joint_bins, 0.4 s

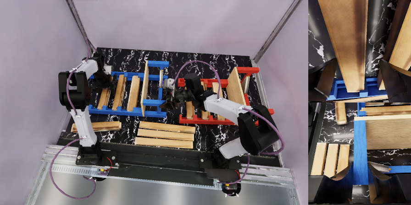R joints 32 83 46 3 -52 -27, 246 -16 144, 4 93 -36, 100 -5 -1, 23. L joints 2 119 88 -53 5 5, 382 311 30, 12 -8 -99, -6 -100 7, 80. Camera -193 -1 899, 51 3 -86, 3 -100 -1

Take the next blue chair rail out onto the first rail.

128 128 128 128 128 128 0 128 131 125 133 128 128 239
